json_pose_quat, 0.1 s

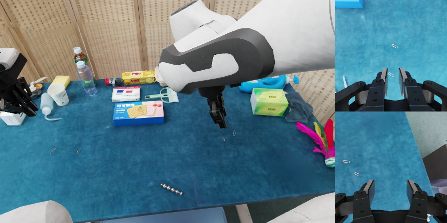R 350 -202 242, -18 -37 -91, -97 22 11, 45. L 403 384 252, 2 -22 -98, -100 -7 0, 16. Camera -52 -32 728, 67 -1 -74, -3 -100 -1
{"right": {"position": [0.350, -0.202, 0.242], "rotation": [0.194, 0.619, -0.756, 0.088], "gripper": 0.045}, "left": {"position": [0.403, 0.384, 0.252], "rotation": [0.074, 0.727, -0.677, 0.082], "gripper": 0.016}}

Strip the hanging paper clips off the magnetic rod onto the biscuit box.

{"done": true}
